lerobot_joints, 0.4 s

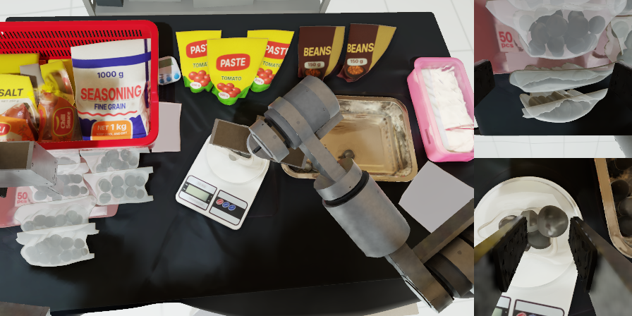R joints 151 -112 -122 -51 2 99 56, 557 -13 97, 35 -9 -93, -32 -95 -3, 33. L joints -119 -88 105 -108 -12 134 -20, 481 419 135, 1 0 -100, -1 -100 0, 94. Camera 285 101 784, 34 -10 -94, -9 -99 8
{"right_j1.pos": 151.4, "right_j2.pos": -112.2, "right_j3.pos": -121.9, "right_j4.pos": -50.8, "right_j5.pos": 1.7, "right_j6.pos": 99.1, "right_j7.pos": 56.2, "right_grip.pos": 35, "left_j1.pos": -118.5, "left_j2.pos": -88.1, "left_j3.pos": 105.0, "left_j4.pos": -107.7, "left_j5.pos": -11.9, "left_j6.pos": 133.7, "left_j7.pos": -20.3, "left_grip.pos": 100}

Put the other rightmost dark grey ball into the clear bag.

{"right_j1.pos": 150.4, "right_j2.pos": -106.1, "right_j3.pos": -119.9, "right_j4.pos": -64.3, "right_j5.pos": 5.8, "right_j6.pos": 109.2, "right_j7.pos": 48.1, "right_grip.pos": 43, "left_j1.pos": -118.5, "left_j2.pos": -88.1, "left_j3.pos": 105.0, "left_j4.pos": -107.7, "left_j5.pos": -11.9, "left_j6.pos": 133.7, "left_j7.pos": -20.3, "left_grip.pos": 100}
